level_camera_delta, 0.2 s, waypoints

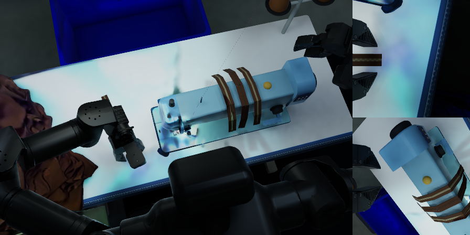R 361 921 500, -30 90 32, -89 -39 24, 33. L -158 1241 263, 5 99 -9, -90 0 -44, 46. Camera 1252, 0 95 31, 100 0 0

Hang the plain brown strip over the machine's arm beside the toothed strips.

R500500500500500500501 L500498500500500500454
